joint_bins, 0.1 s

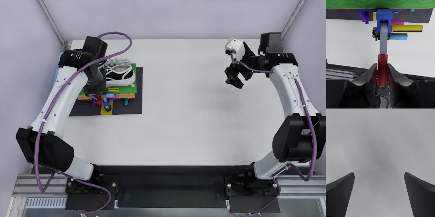R joints -1 91 82 -46 -35 -53, 393 -239 210, 49 56 -66, 84 -51 19, 86. L joints -14 86 90 -75 -11 -16, 281 266 221, 35 11 -93, 10 -99 -8, 19. Camera -181 12 955, 48 2 -88, 1 -100 -2

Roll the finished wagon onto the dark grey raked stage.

128 128 128 128 128 128 254 130 128 129 127 129 130 53
